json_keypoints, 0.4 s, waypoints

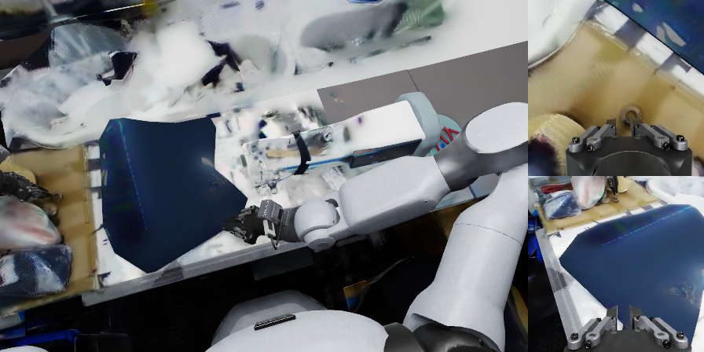R 359 53 88, 35 65 -67, 88 -47 0, 17. L 597 533 36, 13 -16 -98, -79 -61 0, 19. Camera 130 10 966, 35 -10 -93, -26 -97 0
{"right": {"points": [316.6, -25.9, 168.7, 342.4, 61.4, 88.3, 375.1, 44.0, 88.4]}, "left": {"points": [581.9, 553.1, 153.2, 581.6, 521.4, 35.9, 612.3, 545.3, 35.8]}}

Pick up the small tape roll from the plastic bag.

{"right": {"points": [316.4, -25.5, 168.8, 342.0, 61.9, 88.4, 375.1, 44.3, 88.6]}, "left": {"points": [584.0, 549.8, 130.3, 584.3, 518.3, 12.9, 614.2, 541.4, 12.9]}}
